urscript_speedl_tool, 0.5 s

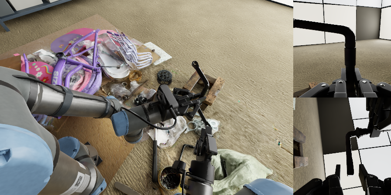R 227 486 182, 29 -14 95, 5 -99 -16, 31. L 201 406 279, 94 0 35, 35 0 -94, 15. Camera 779, 1 83 56, 100 -1 0

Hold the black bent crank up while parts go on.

speedl(in_tool([0.000, -0.001, 0.036, 0.00, 0.00, 0.00]), a=5) # right
rq_move(167) # right
speedl(in_tool([0.000, 0.000, 0.000, 0.00, 0.00, 0.00]), a=5) # left
rq_move(255) # left
